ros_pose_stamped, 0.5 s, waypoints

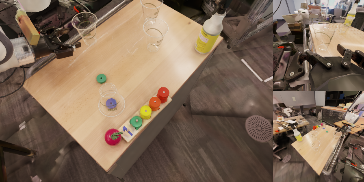R 382 -44 57, 15 95 -27, 99 -16 -1, 86. Camera 897 -267 601, -30 34 -89, 74 67 1
pose: {position: {x: 0.3823, y: -0.0439, z: 0.0570}, orientation: {x: -0.608, y: -0.515, z: -0.459, w: 0.394}}
gripper: {position: 0.0865}

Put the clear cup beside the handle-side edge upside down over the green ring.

pose: {position: {x: 0.3943, y: 0.0184, z: 0.0465}, orientation: {x: -0.612, y: -0.514, z: -0.457, w: 0.391}}
gripper: {position: 0.0864}
